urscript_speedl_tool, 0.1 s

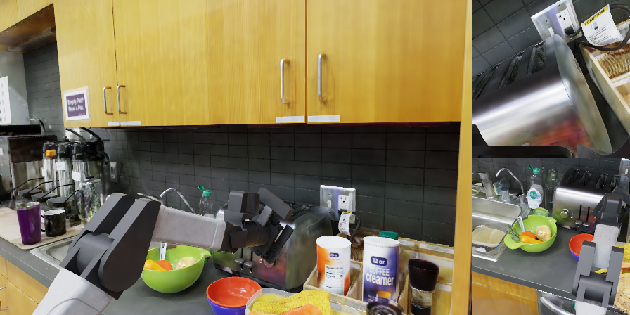R 78 329 815, 56 26 79, 66 43 -61, 60. Camera 477, 0 11 99, 100 3 0

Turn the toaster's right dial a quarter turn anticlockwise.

speedl(in_tool([-0.014, 0.009, 0.006, 0.00, 0.00, 0.00]), a=5)
rq_move(49)
